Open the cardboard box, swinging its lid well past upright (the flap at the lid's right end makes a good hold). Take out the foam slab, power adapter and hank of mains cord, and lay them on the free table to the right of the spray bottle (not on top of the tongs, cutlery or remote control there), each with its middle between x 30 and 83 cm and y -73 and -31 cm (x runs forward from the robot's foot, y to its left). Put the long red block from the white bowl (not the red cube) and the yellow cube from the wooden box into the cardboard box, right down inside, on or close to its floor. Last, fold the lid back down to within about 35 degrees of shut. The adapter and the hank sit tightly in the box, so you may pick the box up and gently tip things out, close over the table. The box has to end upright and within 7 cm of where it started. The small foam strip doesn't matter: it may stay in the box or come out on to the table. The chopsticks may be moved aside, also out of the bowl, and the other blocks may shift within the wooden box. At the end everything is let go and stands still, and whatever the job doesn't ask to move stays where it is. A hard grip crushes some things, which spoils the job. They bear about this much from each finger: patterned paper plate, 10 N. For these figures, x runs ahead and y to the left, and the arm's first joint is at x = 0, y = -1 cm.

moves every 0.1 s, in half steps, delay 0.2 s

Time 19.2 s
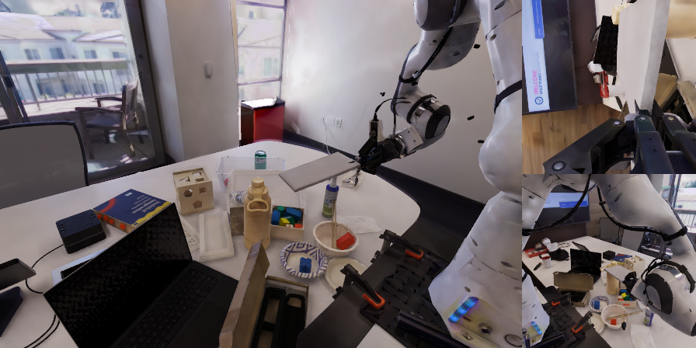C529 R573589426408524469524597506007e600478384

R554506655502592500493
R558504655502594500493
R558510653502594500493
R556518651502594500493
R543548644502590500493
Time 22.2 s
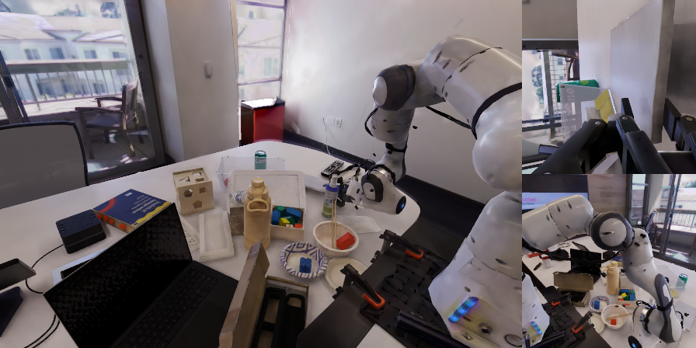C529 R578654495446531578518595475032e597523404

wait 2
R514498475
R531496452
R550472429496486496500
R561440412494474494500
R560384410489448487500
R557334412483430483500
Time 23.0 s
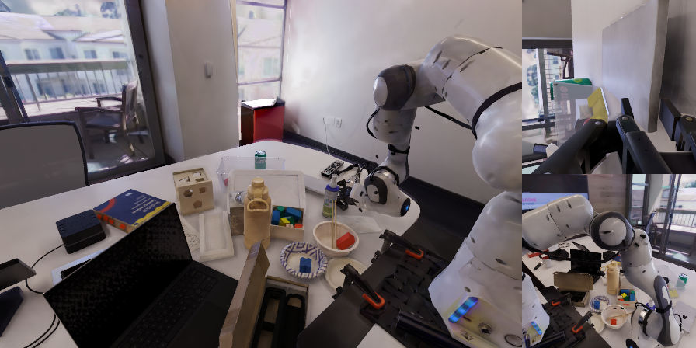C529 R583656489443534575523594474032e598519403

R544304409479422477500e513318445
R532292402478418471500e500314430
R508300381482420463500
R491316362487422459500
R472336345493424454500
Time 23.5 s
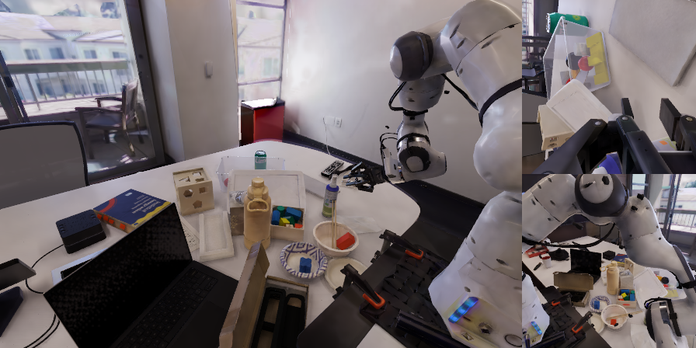C529 R595627477424553537552584486032e599497395

R463350336499428450500
R453360329507426449500
R447364323513422451500
R432378318519414459500
R420392315522410467500
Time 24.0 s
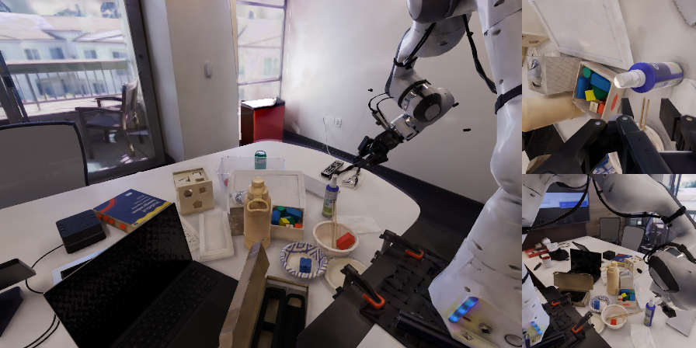C529 R592603458436577504576562518032e593472377

R404418314527404476509
R392440317527400482509
R380464321529394490512
R375480328530392494505
R373492336530388496510
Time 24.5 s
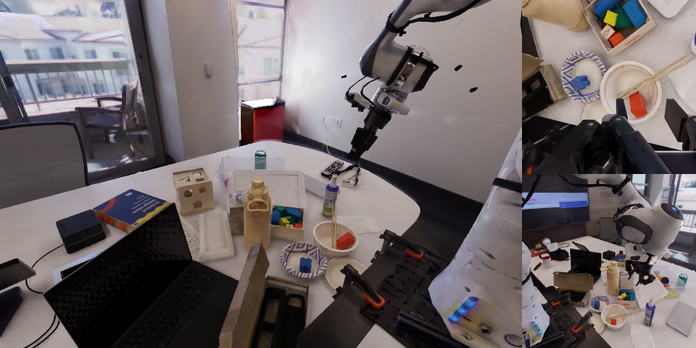C529 R572587428464592484555535576043e601454347

R380500341532386496506
R384504347532386494512
R386506351532386494506
R389508355530388494510
R393512361528390492505
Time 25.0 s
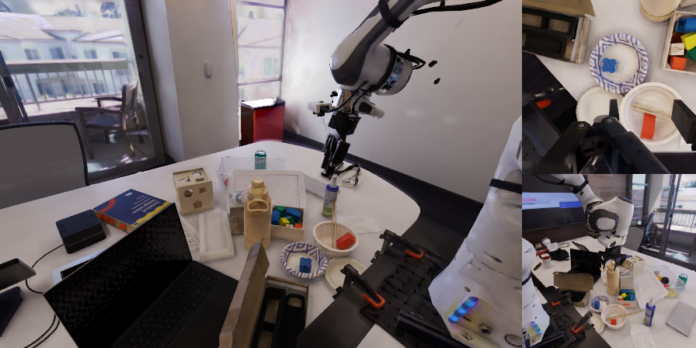C529 R544586402481597483488515598059e607451335

R397522366526398492509
R400532370523404490500
R402550376521416491505
R402564382519424489500
R403580390515434487500
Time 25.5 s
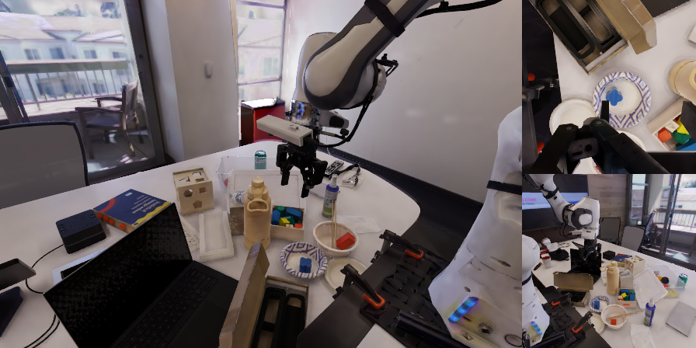C529 R518588375491599492430499572068e600451331

R399588396511442487500
R398594404509450487500
R398598410509456487500
R415588431507466488500
R433574448505476490500
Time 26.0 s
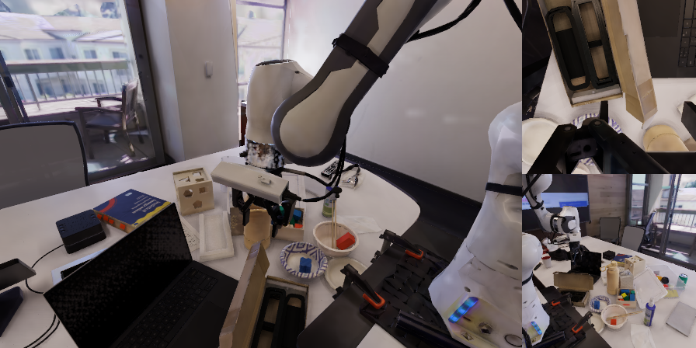C529 R498601351496600498409497541069e582454330

R460550476505486492500
R484530497504494494500
R501514510504498494500
R509506511504500494500
R513504511504500496500
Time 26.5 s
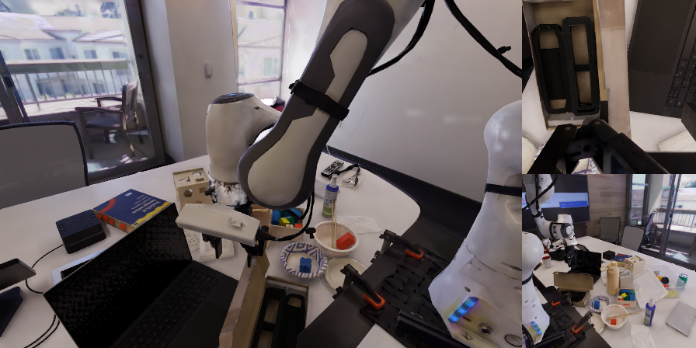C529 R488610343498600499405499530069e568460330

R515504511504502494500
R515504509502502494500
R514504507
R512502505
R508500501
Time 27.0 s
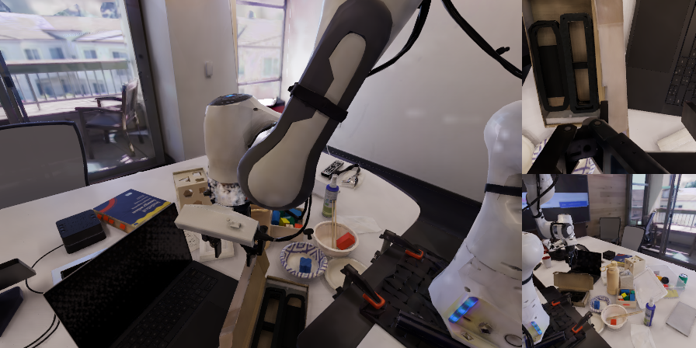C529 R489610344499600500405499530069e567460330

R504500500
hold
hold
hold
hold
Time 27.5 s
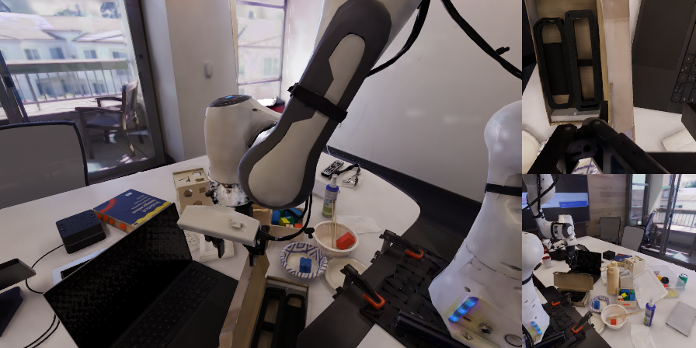C529 R490610345501600500405501531069e566461330

R500518496500498500500
R501538492500494500500
R503560488500492502500
R501578484500488502500
R497580484500488504500
R497576486500486504500
R491552491500490506460
R488530495500492506460
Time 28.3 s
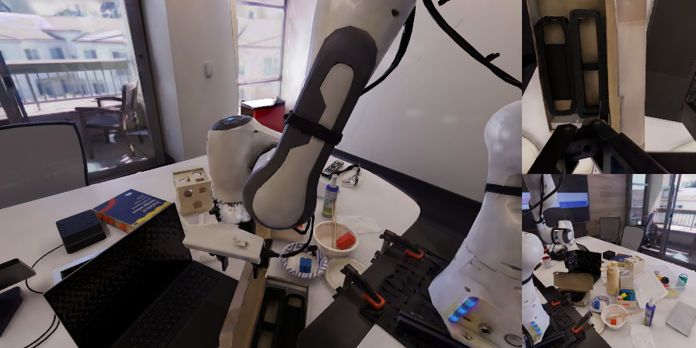C529 R492621343503600500404503527069e561464331

R486512495500492506460
R486504497500494506460
R488502497500494506460
R490502497500494506466
R492504497500496504476
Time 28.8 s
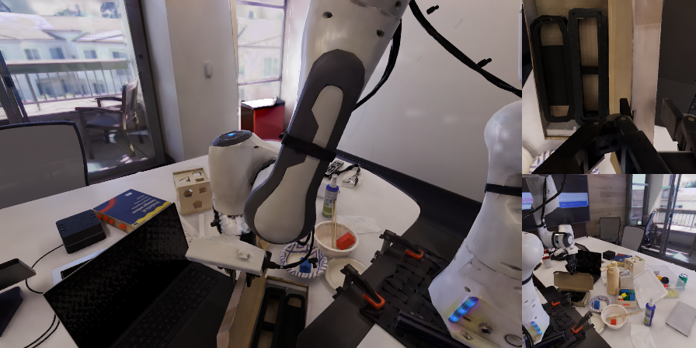C529 R492625343503600500403503526029e557467331

R504508494500498500486
R518512493
R518512493
R518512493
R518512493
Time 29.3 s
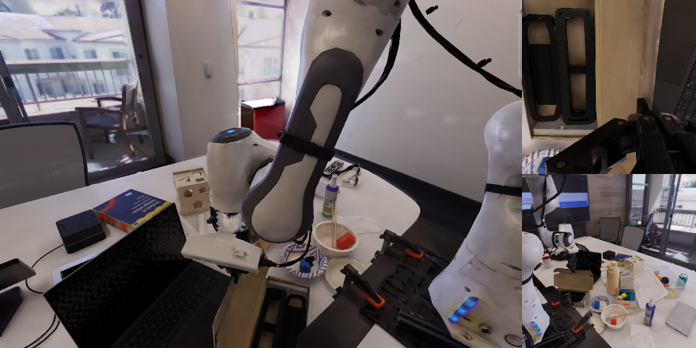C529 R489623343499600501403499524002e557467331

R518512493
R518512493
R518512493
R518512493
R518512495
R518512495
R518512495
R518512495
R516512495
R516512495
R516512495
R516512495
R535492490
R553470487
R571440481
R583414479
R577382481
R563352486
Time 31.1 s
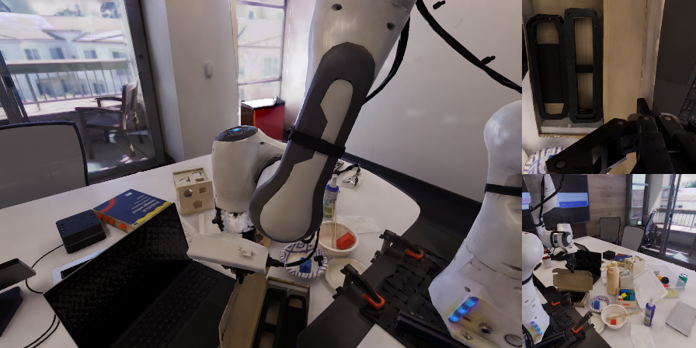C529 R493621341501600501403500523002e561464330

R540318493
R522296499500504506498
R512282507500504506498
R509276513501506508498
R529294546501512508498
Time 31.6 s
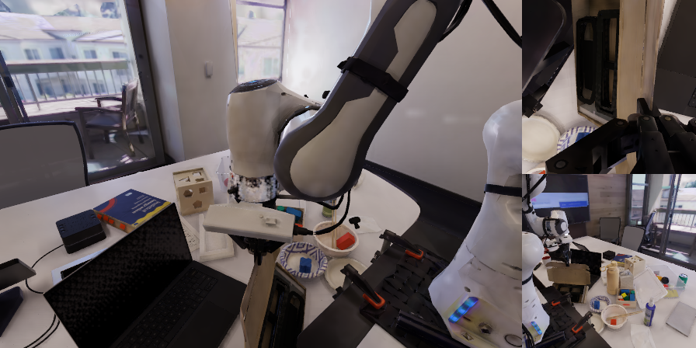C529 R502600339504600500403504522002e583454327

R549312577500518506498
R580364617500526504498
R599408642500530504498
R612446653500532504498
R618466653502532504498
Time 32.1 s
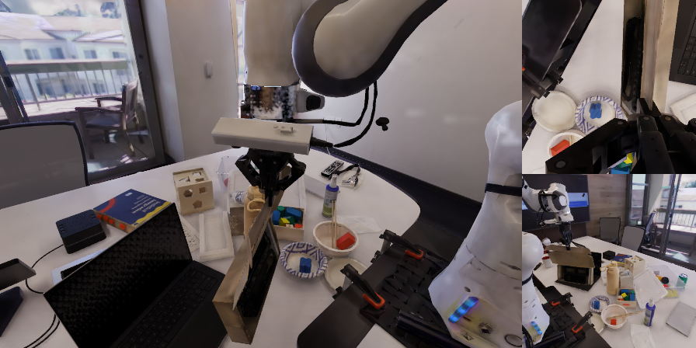C529 R510569352502600500406502533002e610450324

R616472649502530504498
R611470645502530506498
R611468643502528506498
R613466643502526506498
R617466643502520504498
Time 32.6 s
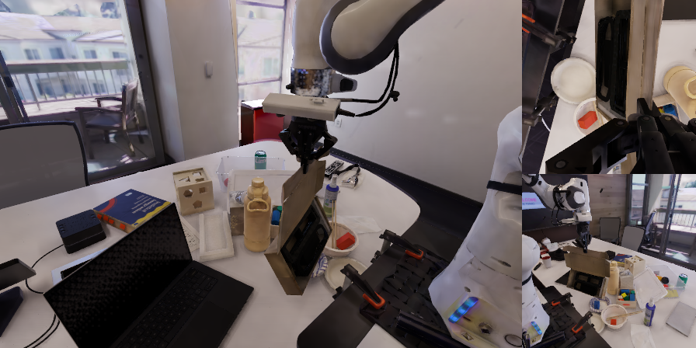C529 R530569378503600499413503550002e620451323

R621468641502518504498
R623468640502514502498
R625468640502510500498
R627470642502506500498
R627472644
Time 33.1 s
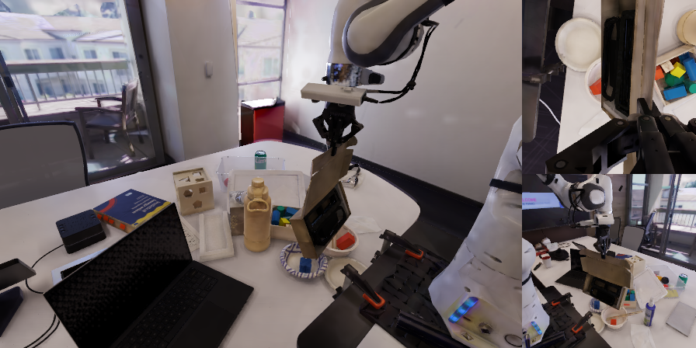C529 R555569405501600498421502561002e622451323

R630474646502502496498
R632476648
R632476650
R634478650
R634478650500502496498
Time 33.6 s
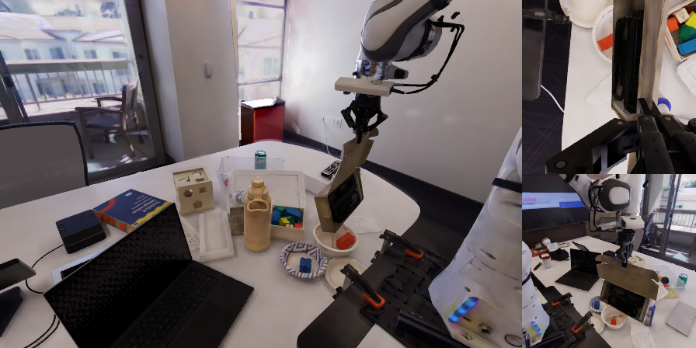C529 R577569425501600498422502562002e619451328

R632480650
R630482654
R626484658500500496498
R607492668498500494498
R589500677498500494498
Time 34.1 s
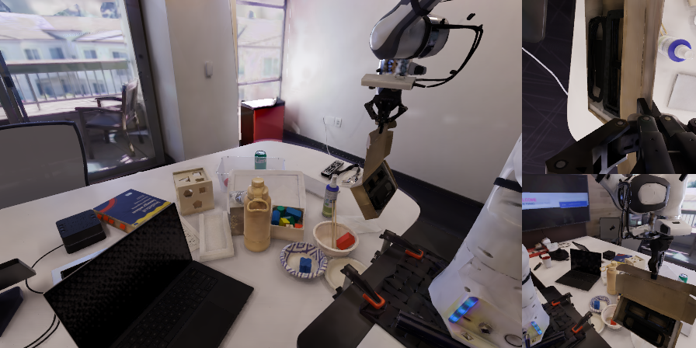C529 R603569449503600498422503563002e608453343

R556514685496498494498
R530526686496498494498
R502534682496498494498
R487538675494498494498
R481536666496498496498
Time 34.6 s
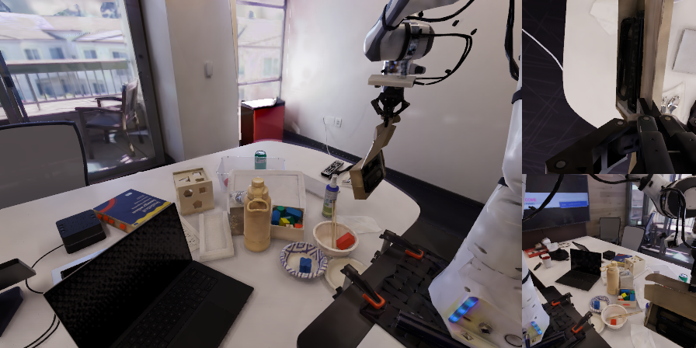C529 R617574479506600496423507563002e593467369

R478534660496498498498
R484544631
R489554605
R493552573
R495542548
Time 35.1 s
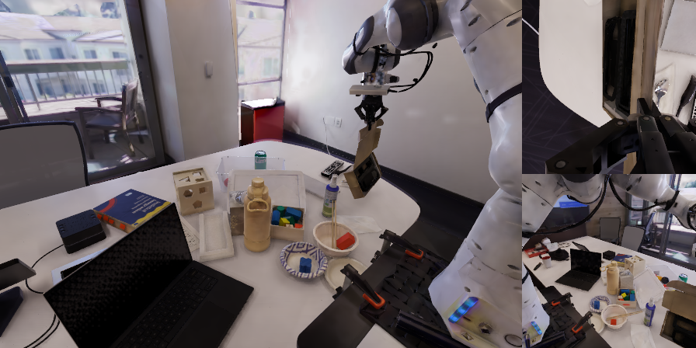C529 R614585500510599493422512561002e589486389

R496512532502504504498
R496488526504504506498
R496470526504504506498
R496462524505506508498
R495464522505506508498
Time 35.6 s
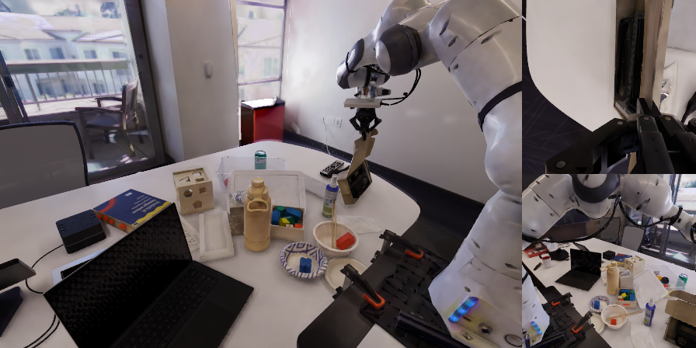C529 R614597504512599492421514560002e590497395

R495468518505506508498
R497474514502504506498
R496482506
R496490500
R496496498
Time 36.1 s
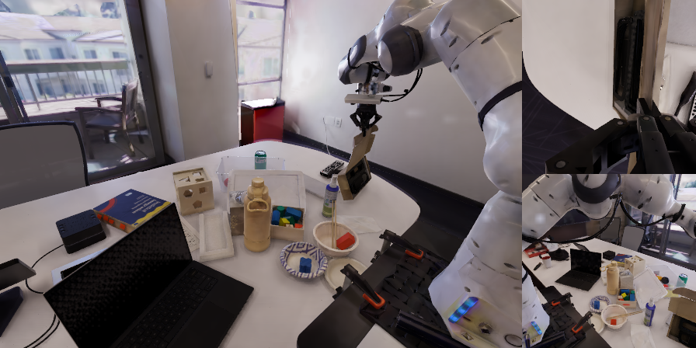C529 R614593507509599494422511562002e591498396

R498500496
R498500496
hold
hold
hold
